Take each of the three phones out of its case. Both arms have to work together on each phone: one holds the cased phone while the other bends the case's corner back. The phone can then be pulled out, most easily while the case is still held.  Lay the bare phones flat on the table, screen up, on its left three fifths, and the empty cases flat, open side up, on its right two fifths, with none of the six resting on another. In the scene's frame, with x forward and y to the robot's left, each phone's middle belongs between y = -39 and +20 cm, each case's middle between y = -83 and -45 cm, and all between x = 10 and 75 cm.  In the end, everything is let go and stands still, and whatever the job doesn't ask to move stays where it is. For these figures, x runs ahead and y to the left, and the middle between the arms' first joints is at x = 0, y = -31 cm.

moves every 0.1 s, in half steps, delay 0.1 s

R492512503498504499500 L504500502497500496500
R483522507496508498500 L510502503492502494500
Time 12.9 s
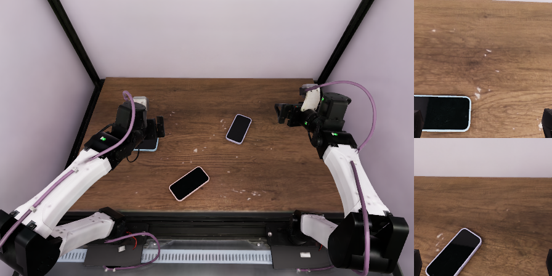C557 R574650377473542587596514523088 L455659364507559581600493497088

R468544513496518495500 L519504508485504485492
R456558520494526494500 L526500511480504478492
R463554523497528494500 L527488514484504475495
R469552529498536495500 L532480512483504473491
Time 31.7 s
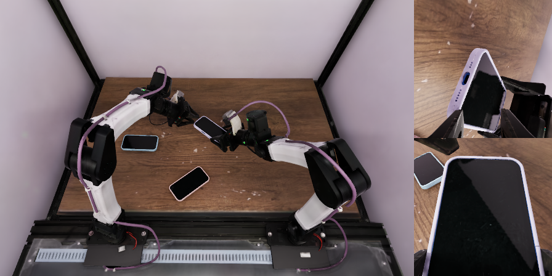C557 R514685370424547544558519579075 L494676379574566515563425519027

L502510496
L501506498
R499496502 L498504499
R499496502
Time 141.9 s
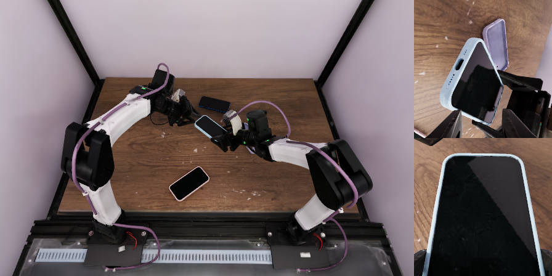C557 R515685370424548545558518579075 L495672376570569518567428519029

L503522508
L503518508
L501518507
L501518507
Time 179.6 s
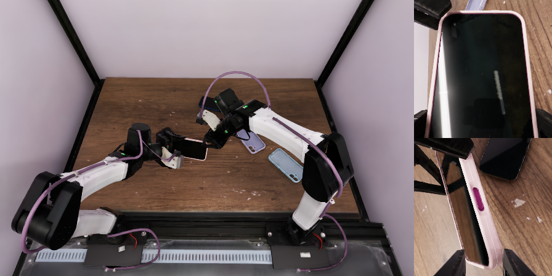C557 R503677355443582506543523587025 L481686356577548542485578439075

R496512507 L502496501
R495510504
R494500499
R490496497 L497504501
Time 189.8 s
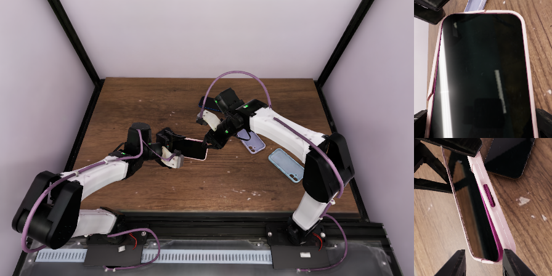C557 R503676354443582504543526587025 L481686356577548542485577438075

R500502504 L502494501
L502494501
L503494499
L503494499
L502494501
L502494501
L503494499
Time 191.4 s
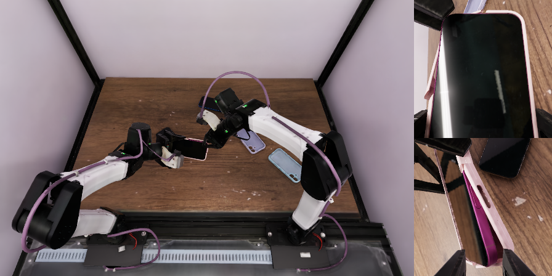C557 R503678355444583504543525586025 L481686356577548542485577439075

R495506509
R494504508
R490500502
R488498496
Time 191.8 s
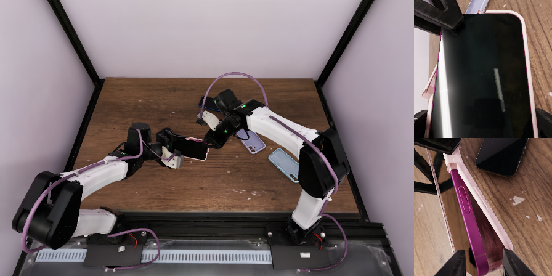C557 R503680356444583504544525586025 L481686356578547541485578439075

R486498493493494510500
R485498490483486516500
R482498486472478524495
R484494483464474529495
R493488483463472532493
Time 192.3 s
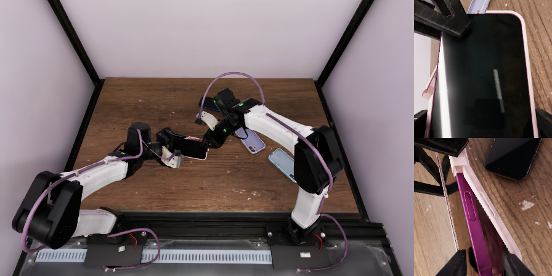C557 R501681356440580494537534586022 L481685356578547542486578439075

R498486483463472532495
R499486484467474528495 L502502496
R503486486472478524500 L502502496
R504486484482484517483 L502502496
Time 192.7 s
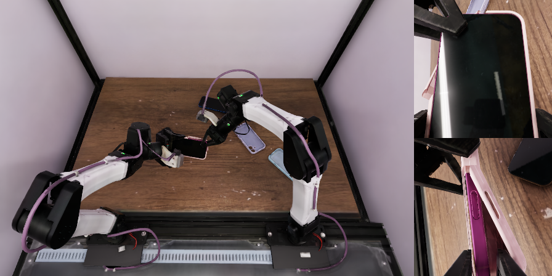C557 R501681356432569475522552583016 L481685357577547543486578439075

R503486486487490511484
R505490491494496506491 L502500496
R505494496495498502492
R504494497496500503492
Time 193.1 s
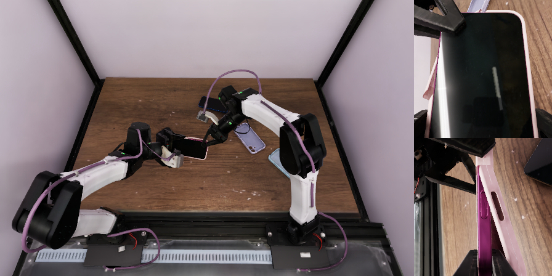C557 R501680355430563467514557581008 L481685356577547542486578439075

R504494497
R501494498
R501494498
R501494498
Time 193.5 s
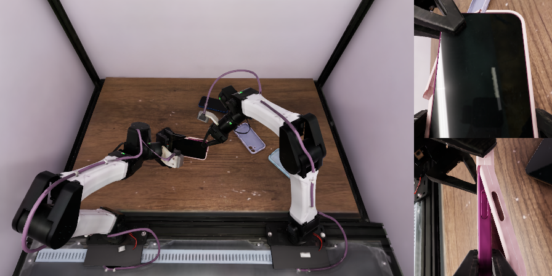C557 R501680355430563467514558580008 L481685356578547542486578439075

R501496498
R500496500
R500496500
R500496500
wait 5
R502494496499504497493 L497504501501498503490
R501492494498506495493 L498504504500496504490
R499484486498514487493 L498506504501494507490
R496476478496522482493 L497506505501490507490
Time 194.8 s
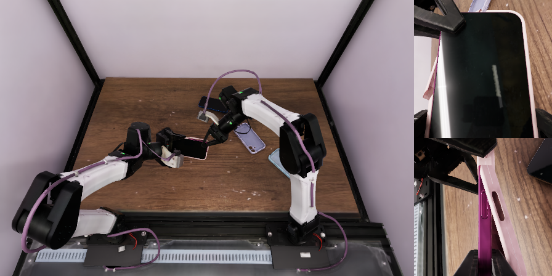C557 R501679354429562466514559579008 L481685356578547542486578440075

R493468471497530476493 L496508507500488509490
R490466472497534471493 L494512508500488509490
R493472474498532474493 L492514507498490508490
R496478478500528478493 L494514503496492507490
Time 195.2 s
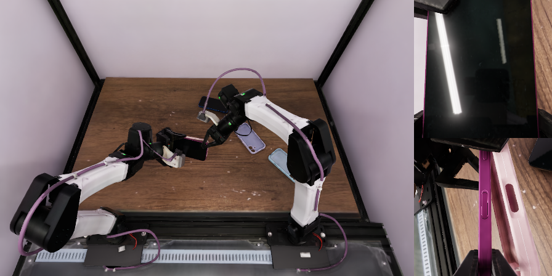C557 R501675351432568473530560575008 L481684357575547546486579441075

R508482472501520485493 L487514502494494506507
R520480470503512490493 L480514503495496504500
R536472458505506496493 L460512506495498504500
R547466446 L444512507495498504500
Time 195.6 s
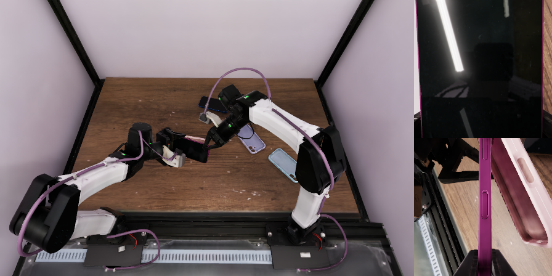C557 R504672346435573478542558570008 L480684358573548548487580441075

R537472452 L454514501494502503500
R548468453502500501493 L463514489492504503500
R554470458502502501493 L468518479487508502500
R547480466 L475520478487508502500
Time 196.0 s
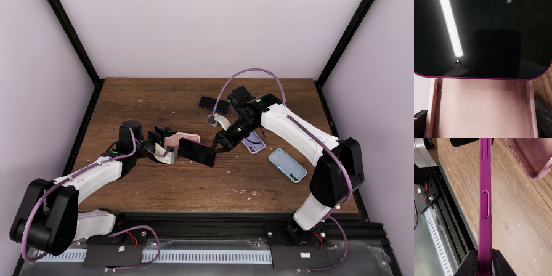C557 R511667340435573480545558568008 L472684360572548551488580441075

R549478489500506509493 L497528458479502500500
R546478515499512515493 L526536437471500498500
R541492538494518520493 L548544421463496497500
R530496550493520521493 L552562414456490497500
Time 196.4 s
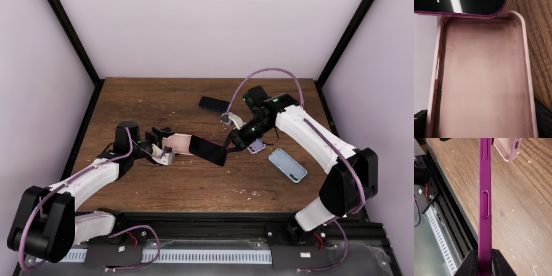C557 R520664341433572485550559563008 L473682357573548549489579440075

R511498551496518525493 L551576416450484501500
R497498548502512522493 L535574430456486502500
R490510562503516524493 L539568435459486501500
R484518577507518526493 L545564436457486500500
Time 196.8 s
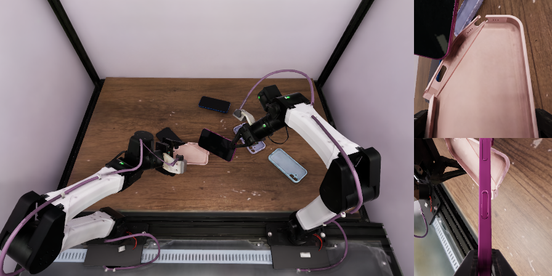C557 R526665347427567489553567552008 L483687347571553545495569428075

R485528585504522527493 L559562432457486500500
R484524564501516523493 L537556456465482502500
R477528560501516523493 L536556469466476505500
R470534561500516525493 L543550475467474503500
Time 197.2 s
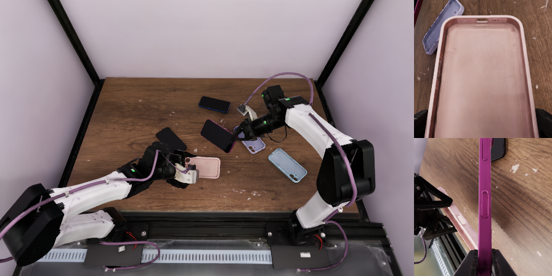C557 R527670356422563498555570545008 L492691337573558537496558419075

R469546567499520527493 L561548471465476502500
R472536558501516523493 L550532483475480500500
R469538558504516522493 L556520498477476497500
R465534563508516523493 L564518500477476497500
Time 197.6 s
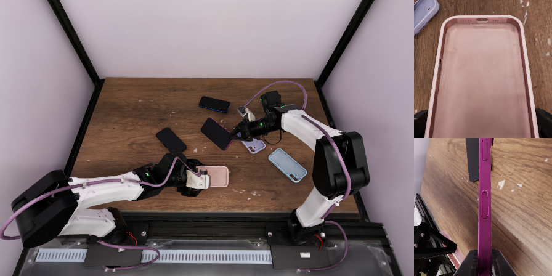C557 R525679363419558504556576534008 L501697330569564532500545411075

R460546567508516524493 L579524496471476498500
R464540556507512522493 L565522493476482499500
R467536550508510520493 L563522501476480499500
R466528548512510520493 L566524503474480498500
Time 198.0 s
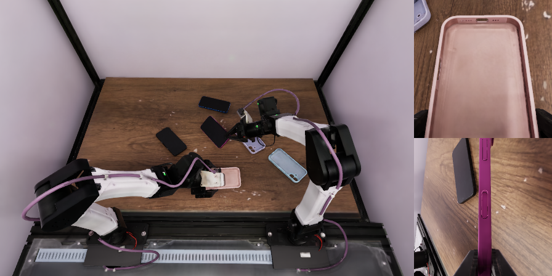C557 R523690371416554511555580524008 L513698329569567529509532406075

R463534548512510520493 L583528501470480500500
R465526536512506515493 L564528500477484501500
R467524528513502514493 L561530500476484503500
R469516520517498511493 L559536504473484504500
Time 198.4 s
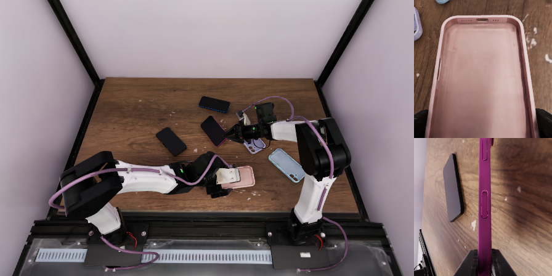C557 R522698376415550516552583518008 L526698329570567526516521404075

R470518518517498511493 L572542504469484506500
R472516510516496508493 L552542500476488508500
R473512504514496507493 L539548495475490509500
R474506502513494505493 L527552492477490510500
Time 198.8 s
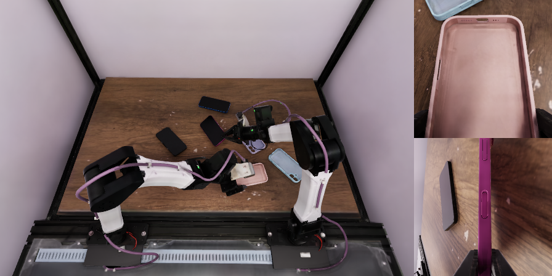C557 R521701378414547519550584520008 L537699331570567524523512403075

R478508500512494504493 L531556494478492511500
R479510498512494504493 L526556489481496510500
R480508496510494503493 L513556489485498510500
R480508494508494502493 L502554488488498510500
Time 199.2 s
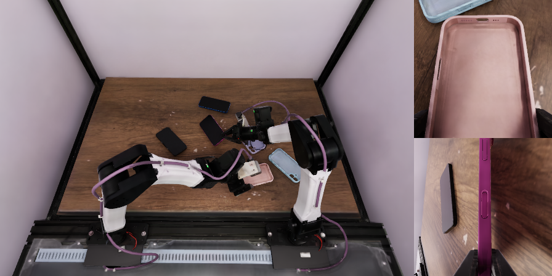C557 R521702379413546520549584521008 L543703331569569522526505404075

R479506493508494502493 L498554490491500509500
R480506491506494501493 L501550489492500507500
R481506492506494501493 L503546490494502506500
R481506492506494501493 L502544492494502506500
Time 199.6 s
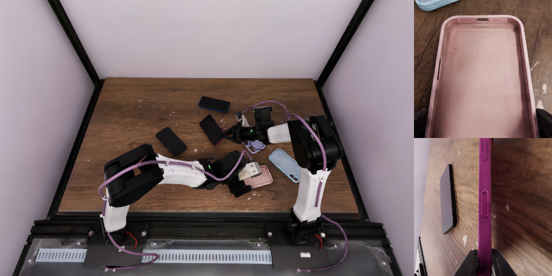C557 R521702379413546520549584522008 L542707331567571521528503404075

R483506493506494501493 L502542492495502504500
R489504494504496500493 L502536492
R495502497 L502532492
L500528491
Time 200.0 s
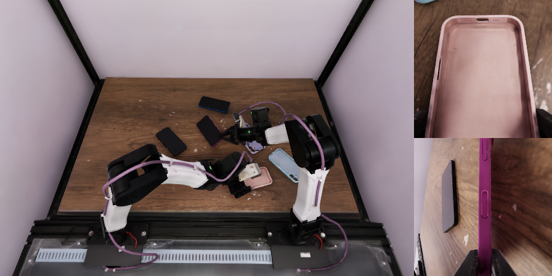C557 R518703378412544519548584525008 L543709331567571521528502404075

L500528491497504505500
L498530490497504505500
L497528492497504505500
L498516495
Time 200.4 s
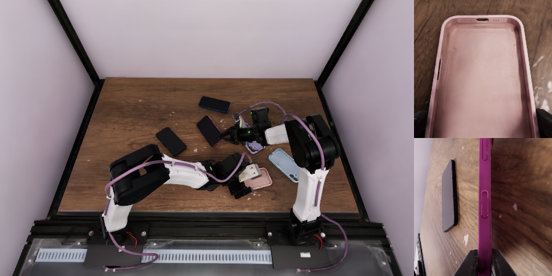C557 R518703378412544519548584525008 L543710331567572520528502404075

L498512495
L496510495
L496510495
L496508495
L496508495
L496508495
L496506495
L496506495
L496506495
L496504495
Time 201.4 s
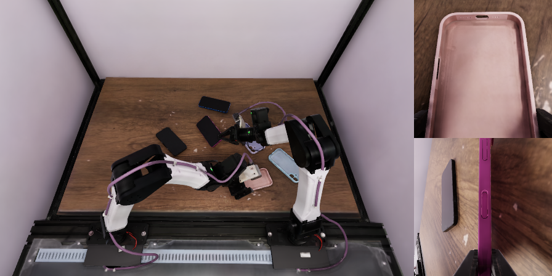C557 R518703378412544519548584526008 L543712330567572520527501404075

L496504495
L496504495
L496504495
L496504495
L496504495
L496504498
L496504498
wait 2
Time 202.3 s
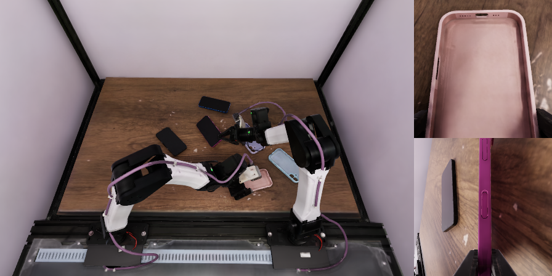C557 R518703378412544519548584526008 L543712330566572519526502403075

R502500501
L497500501
R502502501500500500514 L497494501500498500514
R502502501499500497513 L496488500500498500514
R504504500497500489524 L493468501500498500510
R502504501496500482512 L485450508
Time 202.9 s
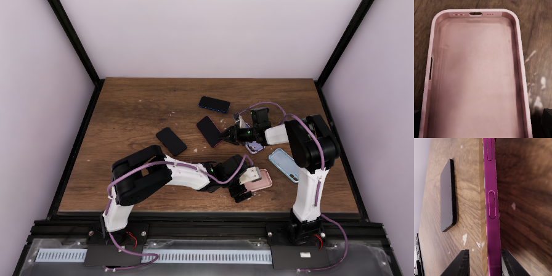C557 R518704378413546519549584525022 L543712329566573518525501403088

R503500504497500471513 L481426506
R500492509499498463506 L482400509503494495500
R509484509501498464508 L491380513506494489500
R523486503500498466505 L498368517507494486500
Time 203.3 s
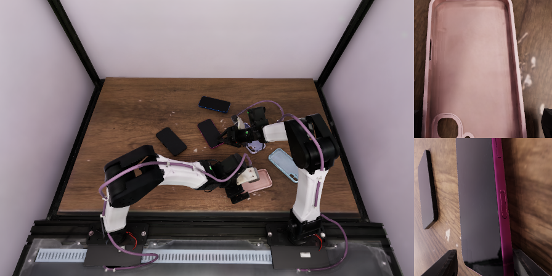C557 R519707377422560516562576521038 L538707326561578515524500403088

R540478496500500475500 L493364514508494484500
R552470496500500482500 L481366510508496484500
R544468498501500489500 L483392511507496486500
R544442498 L472386506507496486500
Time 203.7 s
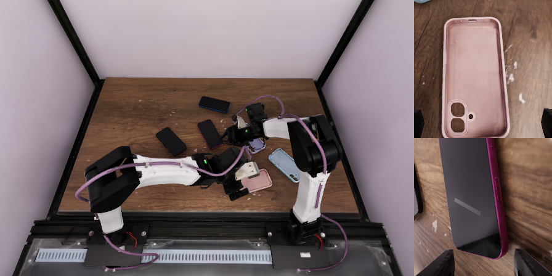C557 R523706375428568513569569520041 L536695325562577515524500403088

R540422492 L460384504507494488500
R537404481506500501500 L459390505507494488500
R532400478508500502500 L469396508507494486500
R526414476 L479420514507494486500
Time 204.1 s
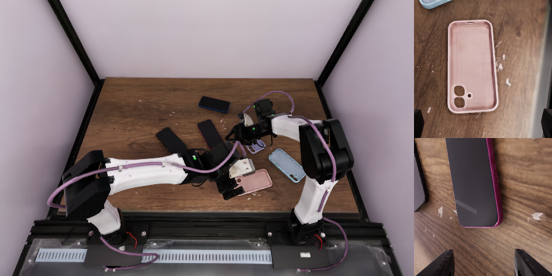C557 R529696372430569515571567521041 L529682321563576515523500403088

R521436473 L486442518507494488500
R518454474 L495450522507492488500
R517462477 L500448525509492487500
R513464480 L505448525510492485500
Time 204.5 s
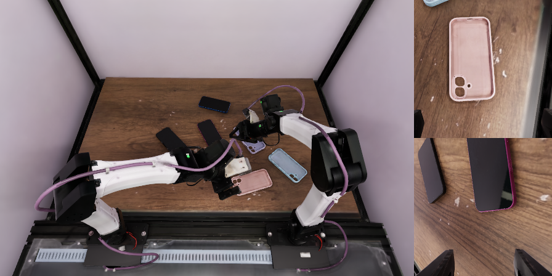C557 R532689369430570515571567522041 L526681320561578514523499403088

R510466485 L508448527511494483500
R509468487 L510444528512494481500
R509470487 L511444526510494481500
R510472489 L511448526509494482500
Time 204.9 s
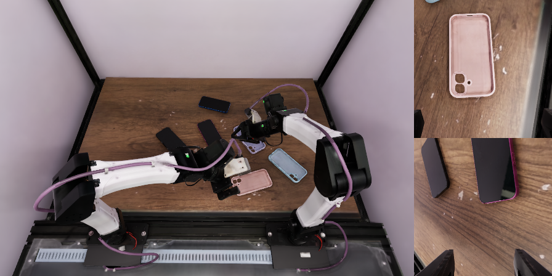C557 R533686367430570515572566521041 L525680321561578514524499403088

R507472490 L514458521508494484500
R506474492 L513476514507496490500
R506478494 L509494509505498496500
R505480496499500506500 L504502505
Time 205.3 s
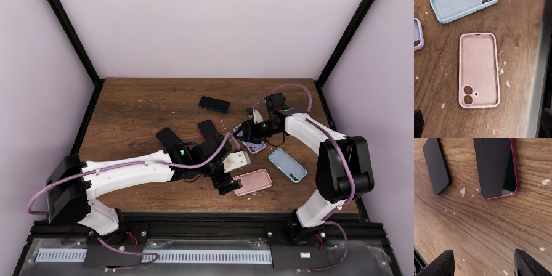C557 R534684365431570515572566521041 L527675323566573517525500403088

R503482499499500506500 L501504503
R501482498501500507500 L500506500
R500480500501500507500 L498508499
R499480502501500507500 L498506499
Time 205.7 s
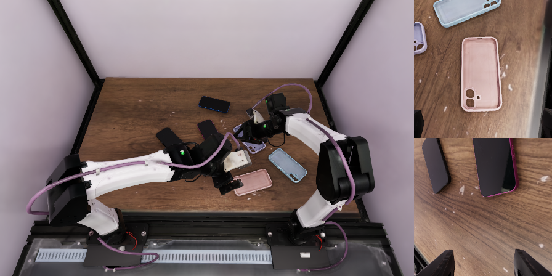C557 R534684365431571514572566521041 L528674324567572519525501403088

R499482502502500505500 L499506497
R499486502 L499506497
R498488504 L499506497
R498490504 L498506499
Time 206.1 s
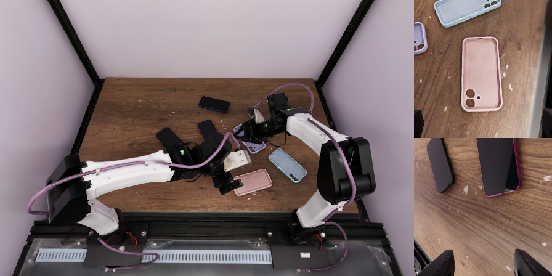C557 R534683365429569514570568521041 L527674324567572519526501403088

R500494504 L499506497
R500496504 L498506499
L498506499
L498506499
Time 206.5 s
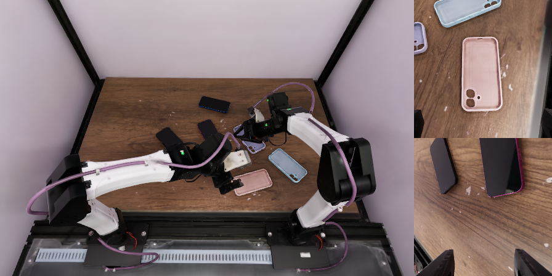C557 R534682365429569515570568521041 L527674324567572519526501403088

L498506499
L498506499
L498506499
L498506499
L498506499
L498504499
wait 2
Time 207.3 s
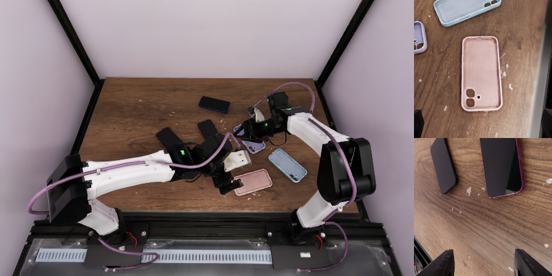C557 R534682365429569515570568521041 L528674324567572519526501403088

hold
hold
hold
hold
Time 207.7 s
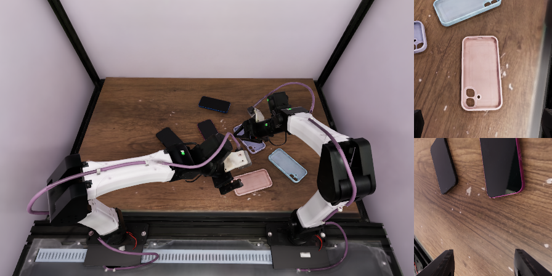C557 R534682365429569515570568521041 L527675324567572519526501403088

done
